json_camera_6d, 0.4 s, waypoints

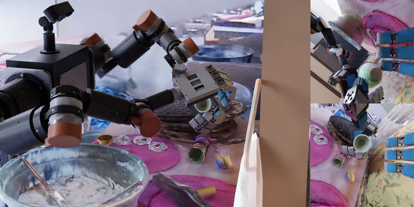R 155 -40 1763, 6 49 87, -99 -8 11, 65, tips -100 -56 141, -118 -138 144, -88 -151 141, -61 -167 137. L 170 6 1837, -47 8 -88, 20 98 -2, 35, tips -100 61 138, -101 119 137, -67 122 128, -40 134 121. Camera 825, 0 -95 -32
{"right": {"position": [0.155, -0.040, 1.763], "rotation": [-0.125, 0.868, -0.481, -0.990, -0.079, 0.114], "gripper": 0.065, "thumb": [-0.100, -0.056, 0.141], "index": [-0.118, -0.138, 0.144], "middle": [-0.088, -0.151, 0.141], "ring": [-0.061, -0.167, 0.137]}, "left": {"position": [0.170, 0.006, 1.837], "rotation": [-0.857, 0.188, 0.479, 0.204, 0.979, -0.020], "gripper": 0.035, "thumb": [-0.100, 0.061, 0.138], "index": [-0.101, 0.119, 0.137], "middle": [-0.067, 0.122, 0.128], "ring": [-0.040, 0.134, 0.121]}}

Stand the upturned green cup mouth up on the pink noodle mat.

{"right": {"position": [0.156, -0.032, 1.760], "rotation": [-0.141, 0.867, -0.477, -0.989, -0.100, 0.112], "gripper": 0.068, "thumb": [-0.099, -0.057, 0.141], "index": [-0.117, -0.137, 0.144], "middle": [-0.088, -0.151, 0.140], "ring": [-0.061, -0.167, 0.137]}, "left": {"position": [0.161, -0.008, 1.828], "rotation": [-0.953, 0.086, 0.291, 0.027, 0.979, -0.202], "gripper": 0.034, "thumb": [-0.100, 0.062, 0.138], "index": [-0.101, 0.119, 0.137], "middle": [-0.067, 0.122, 0.128], "ring": [-0.040, 0.134, 0.122]}}
